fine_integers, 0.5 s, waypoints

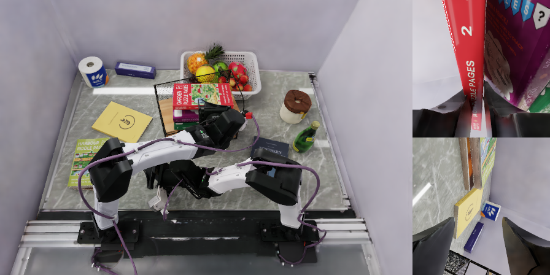R 191 182 118, 14 91 -39, -3 39 92, 64. L 360 -9 273, 96 5 -27, -27 1 -96, 15. Camera -187 9 973, 51 -3 -86, -2 -100 3
19074,18235,11823,811,25144,16594,6404,36006,-869,27282,-14187,13782,-10222,1525

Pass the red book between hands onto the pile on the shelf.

19066,18278,11919,790,25109,16646,6442,35237,-626,27134,-16397,15930,-8373,5758
